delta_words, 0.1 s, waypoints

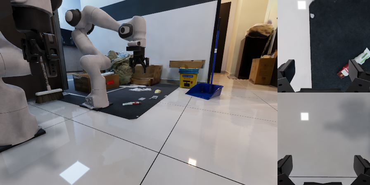R -271 31 353, 1 100 0, -87 0 49, 85. L 0 63 836, -1 100 0, -86 -1 51, 72. Camera 347, 0 24 97, 100 0 0

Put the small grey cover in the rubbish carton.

L right 15 down 42 away 58 cw 1 open 1
